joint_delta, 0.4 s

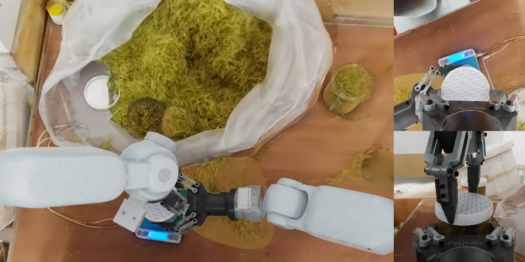R joints -150 -45 78 110 64 25 -17, 313 88 83, -4 96 -28, 100 4 0, 84. L joints 100 68 -74 -123 -5 -30 45, 314 72 126, 1 1 -100, 36 93 1, 88. Camera 133 -27 1250, 29 3 -96, 10 -100 0

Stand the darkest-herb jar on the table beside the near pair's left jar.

R500501499503499499506517 L500499500500503498499494
